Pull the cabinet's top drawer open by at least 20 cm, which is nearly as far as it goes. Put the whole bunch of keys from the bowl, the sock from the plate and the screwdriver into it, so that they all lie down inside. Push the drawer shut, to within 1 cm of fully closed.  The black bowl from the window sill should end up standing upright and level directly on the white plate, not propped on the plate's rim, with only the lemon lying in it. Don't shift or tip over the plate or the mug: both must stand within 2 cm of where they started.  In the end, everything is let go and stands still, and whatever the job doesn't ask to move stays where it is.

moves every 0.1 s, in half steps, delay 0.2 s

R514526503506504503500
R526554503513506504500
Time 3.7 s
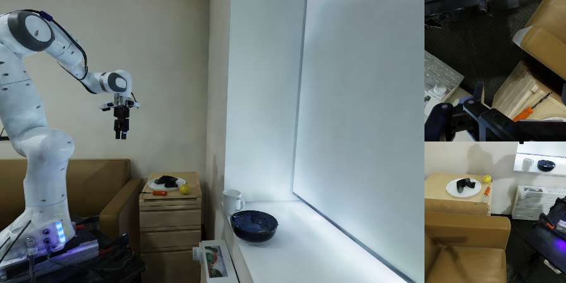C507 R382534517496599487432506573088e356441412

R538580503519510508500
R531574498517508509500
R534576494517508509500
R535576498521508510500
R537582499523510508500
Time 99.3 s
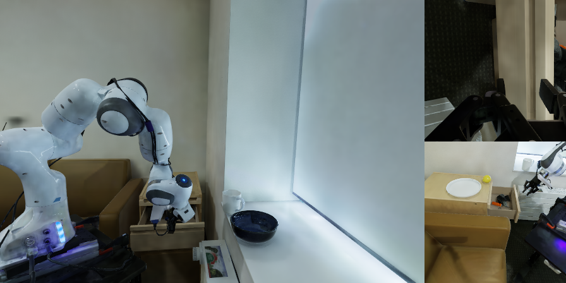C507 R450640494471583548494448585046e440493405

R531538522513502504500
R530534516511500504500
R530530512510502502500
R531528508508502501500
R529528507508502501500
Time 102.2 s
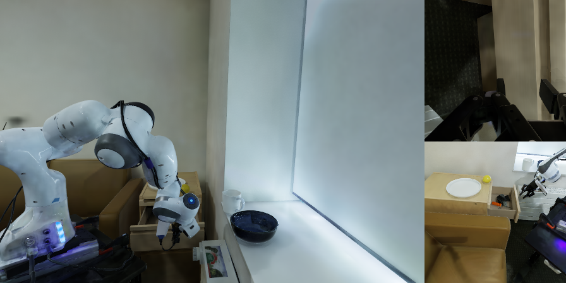C507 R453650500467576556497439580046e444511399

R502504545
R502506553
R501506561
R499506583
R496506603502506498500
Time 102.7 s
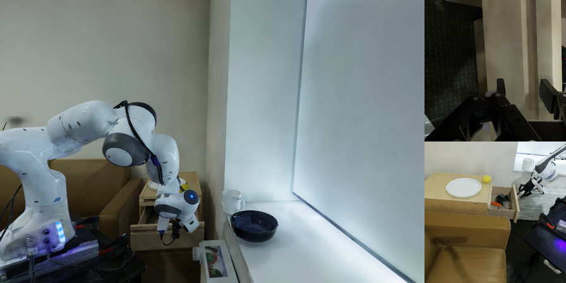C507 R451649506466576555496440580046e445511405

R495508607502506498500
R493508617504508499500
R495508619504508499500
R496508609504508499500
R496508611504506501500
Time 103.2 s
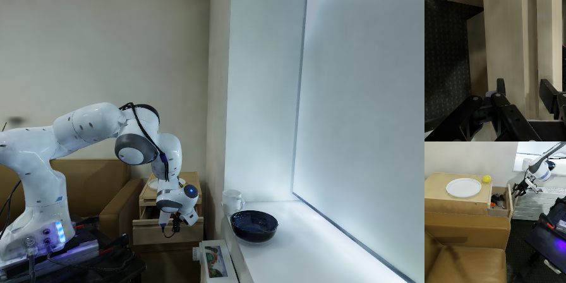C507 R449649523467577554495441581046e446513417

R496508613504506501500
R497508605504508501500
R496508609504508501500
R496508611504508501500
R497508605504508499500
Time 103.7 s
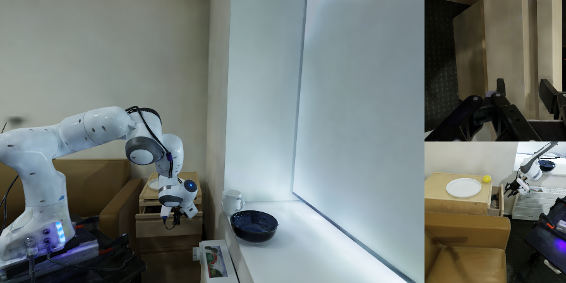C507 R446649537466577554495441581046e445515429

R497508603504508499500
R499508597504508501500
R502508576504508501500
R504508566504508501500
R505508560504506501500
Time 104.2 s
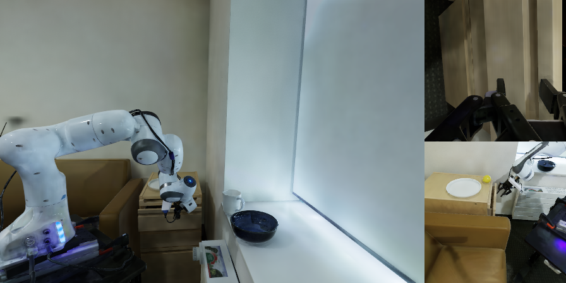C507 R444649553467577554495441581046e443518440

R508508546504506501500
R506508544504506503500
R505508542502506502500
R504508535502506502500
R504508535502506502500
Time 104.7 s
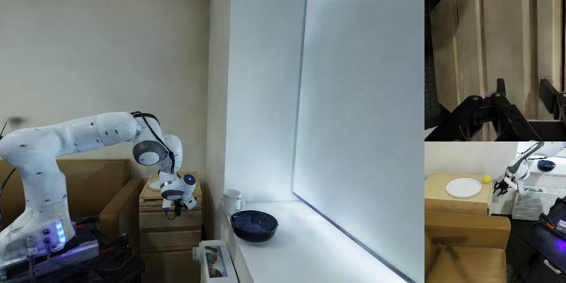C507 R444649559467577555495441580045e442520445

R504508533502506502500
R504510531502506502500
R503508537502506502500
R502508543502506500500
R502510543502506500500
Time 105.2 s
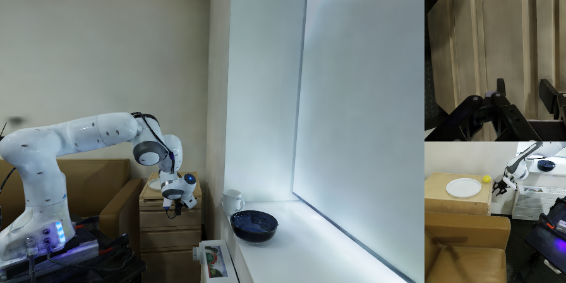C507 R444649561467577554495441581045e441520446

R500508547504506501500
R499508551504506501500
R497506550504506501500
R497506550504508501500
R497506550504508499500
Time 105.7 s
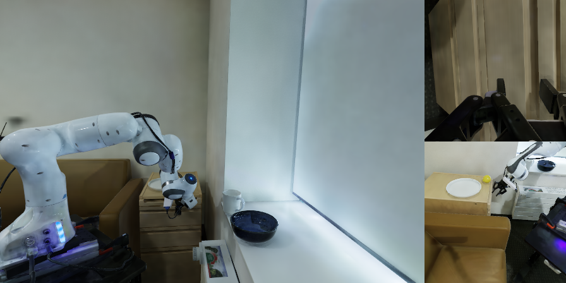C507 R444649561466577554495441581045e441520446

R497506550504508499500
R497506550504508499500
R497506550504508499500
R497506550504508499500
R497504550504508499500
R502476513502508498500
R508446477501510496500
R517418440497510493500
R523394405495510493500
R529384375491508494500
R518416389491506496500
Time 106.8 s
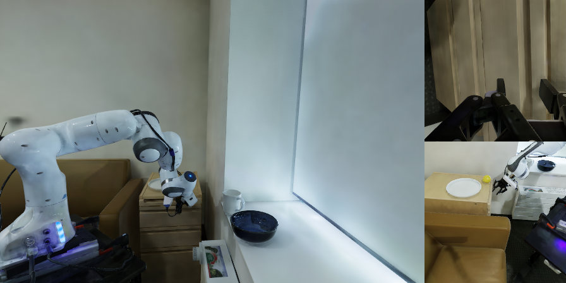C507 R448640557470578555496441581045e441512442

R515420383491506496500
R516418381489506496500
R523408376489506496500
R534396370489506496500
R538388367487506496500
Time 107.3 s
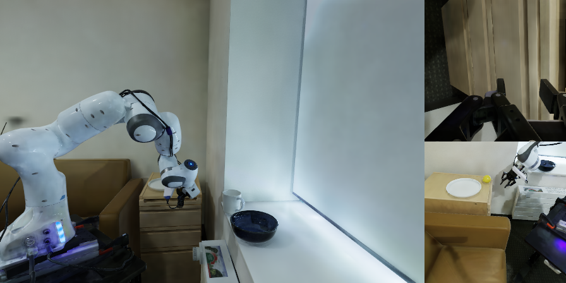C507 R455624539475581553496445583045e439492429

R541388365487506496500
R540390367487506496500
R542396369487506494500
R548400370487506494500
R546418382489504494500
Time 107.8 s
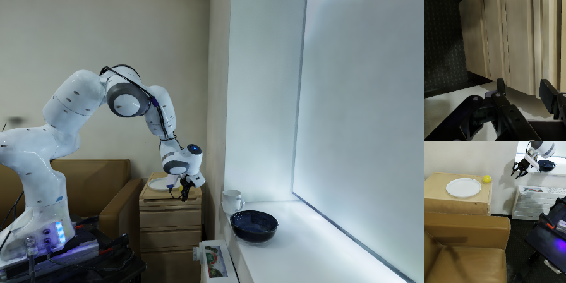C507 R464606520479584549498449586045e432476417

R542432394491502494500
R540444406493502493500
R526460434497500495500
R528464436497500495500
R534464435
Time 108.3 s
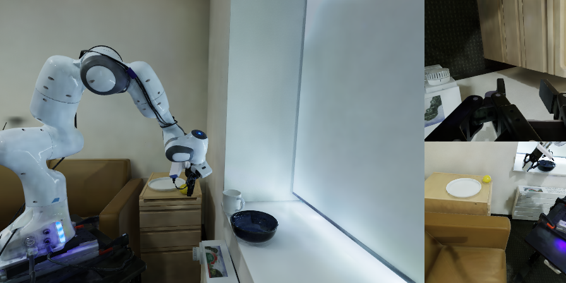C507 R475594501483588544499456590045e421463410

R544460427497500493500
R539466440
R546466439
R548466438499500494500
R557466431
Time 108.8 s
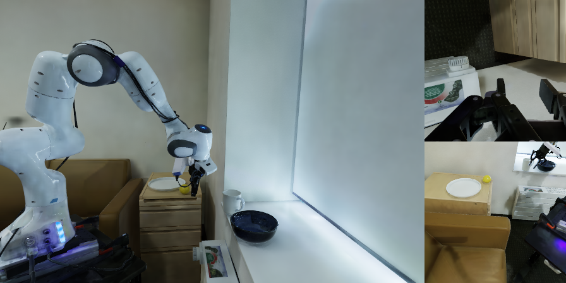C507 R480590491485590541500459591045e417460407

R547472443
R552474438499500496500
R555476435499500494500
R562476428497500493500
R552480440499498494500
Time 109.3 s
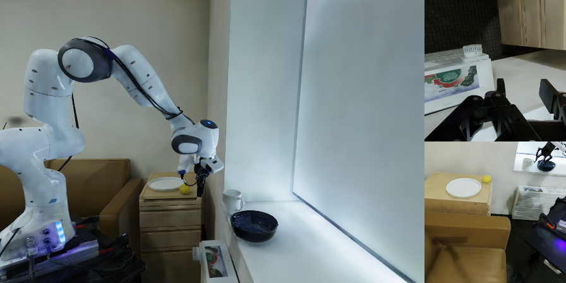C507 R489587480487591539501461592045e415458405

R554484437499498494500
R557486433497498493500
R565488422497498493500
R554490437497496495500
R556492437499496496500
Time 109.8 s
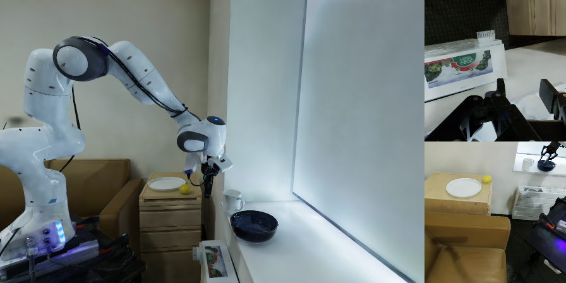C507 R498584469490592537502463593045e414458404

R560496436499496496500
R567500431499496494500
R557506445501496496500
R561508446501496496500
R563510442501496496500
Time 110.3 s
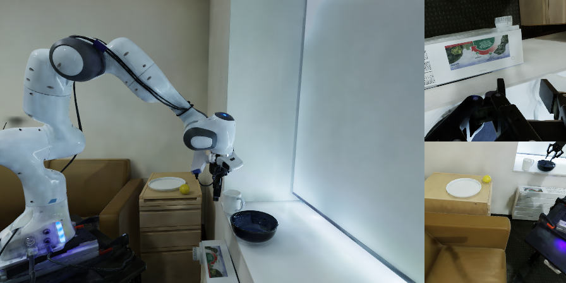C507 R508582456493594533502467594045e415459402

R573510436499496496500
R560510448501496496500
R562512448501496496500
R565512445501496496500
R573512436499496496500
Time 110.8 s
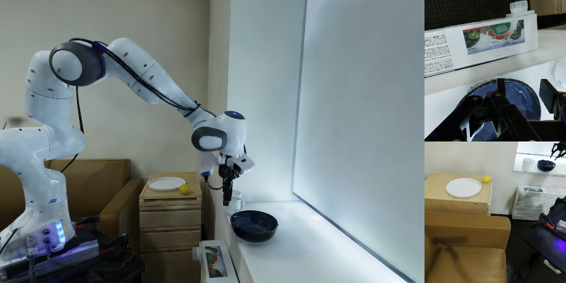C507 R518582444495595531503469595045e419463399

R560512448501496496500
R563514446501496496500
R565516443499494496500
R570516438499494496500
R560516448499494496500
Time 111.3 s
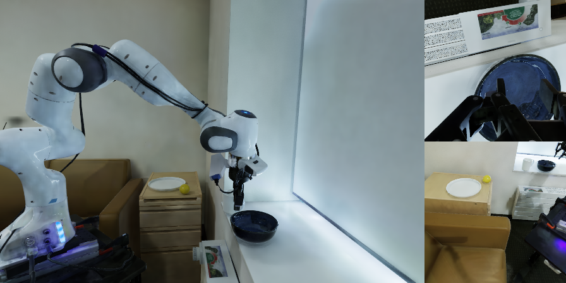C507 R527582435497596529504471596045e422467398

R557516454501496496500
R550518460
R545518464501494496500
R541518467500494498500
R536518470500494498500
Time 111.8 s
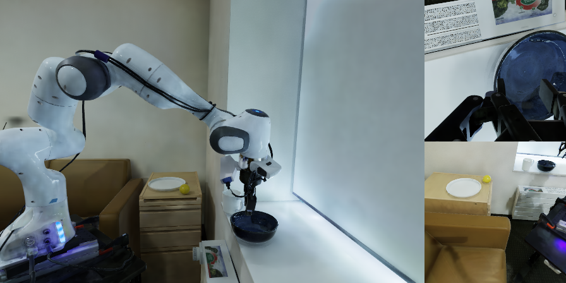C507 R535582426499596527505473596045e426472396

R531518475500494498500
R528518479500494498500
R524518480500494498500
R522518480500494498500
R522518480500494498500
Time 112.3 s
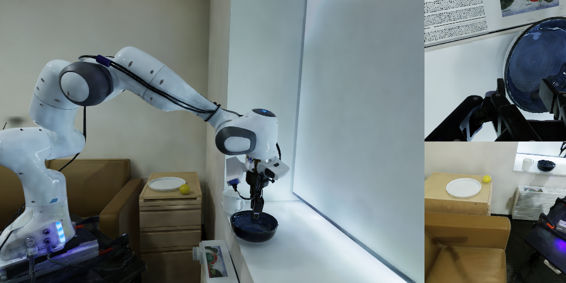C507 R539582422500596526505474596045e428474395

R520518481500494498500
R515518486500494498500
R512518490502492498500
R507518493502492498500
R507518493502494498500
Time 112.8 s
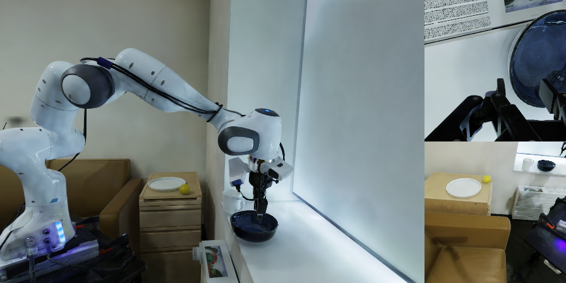C507 R541582420501597526505474596045e429476395

R507518493502494500500
R507516495
R507512497
R504506501
hold
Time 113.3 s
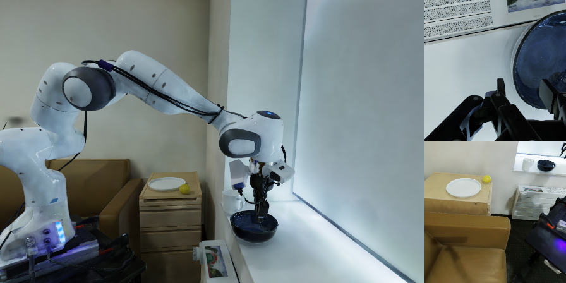C507 R542584419500597526502474596045e430477395

R500496502
R498494502
R498496502
R496498501
R496498501
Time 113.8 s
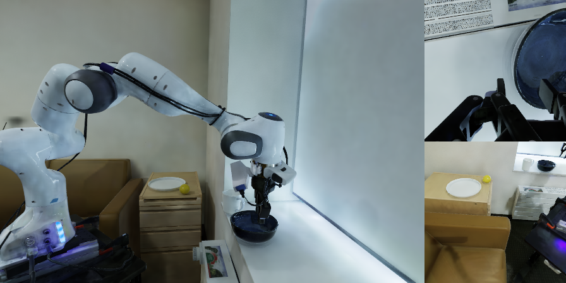C507 R543584419500596526502474596045e430478395

R496498501
R496498501
R496498499
R496498499
R496498499
R496498499
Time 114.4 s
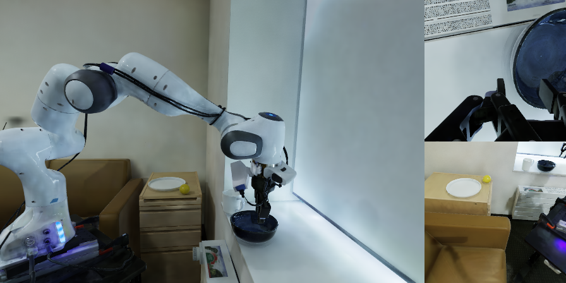C507 R542584419500596527502473596045e430478395

R496498499
R496498499
R496498499
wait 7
R501524506
R502548513
R503570519
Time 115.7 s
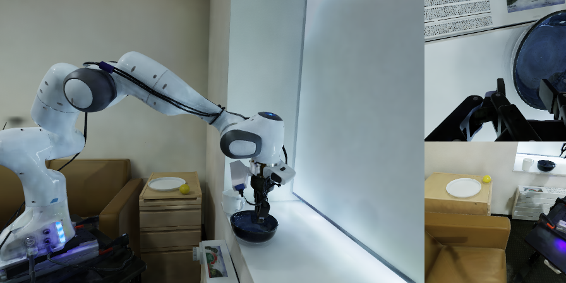C507 R542584419499596527502473596045e430478395

R509586526
R514570523
R516566521
R519560518
R520556514
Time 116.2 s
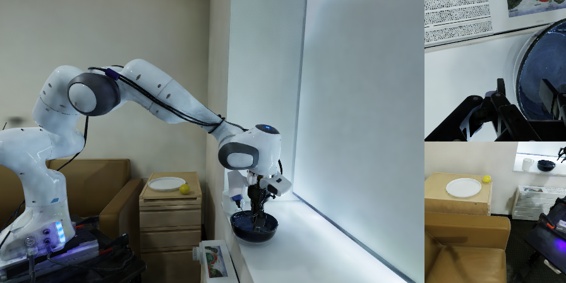C507 R540595422498596527502473596045e432481396

R520544512
R520542512
R521538510
R521536510
R521536510
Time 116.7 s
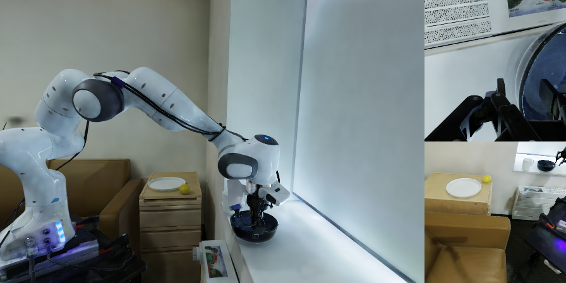C507 R539601424498596527503473596045e434484396

R521534510
R521534508
R521534508
R521530508
R523526506
